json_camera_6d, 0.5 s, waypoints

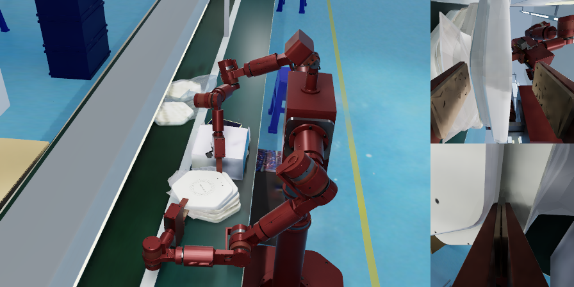R 16 108 1970, 3 98 17, -6 -17 98, 0. L -113 234 1795, 31 -54 78, 0 -82 -57, 47. Camera 1300, 0 -83 -56
{"right": {"position": [0.016, 0.108, 1.970], "rotation": [-0.998, 0.039, -0.055, -0.061, -0.171, 0.983], "gripper": 0.000}, "left": {"position": [-0.113, 0.234, 1.795], "rotation": [-0.950, -0.179, 0.258, 0.000, -0.823, -0.568], "gripper": 0.047}}

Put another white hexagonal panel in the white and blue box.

{"right": {"position": [0.010, 0.113, 1.961], "rotation": [-0.998, 0.038, -0.055, -0.061, -0.171, 0.983], "gripper": 0.000}, "left": {"position": [-0.112, 0.234, 1.796], "rotation": [-0.952, -0.175, 0.253, 0.001, -0.825, -0.566], "gripper": 0.000}}
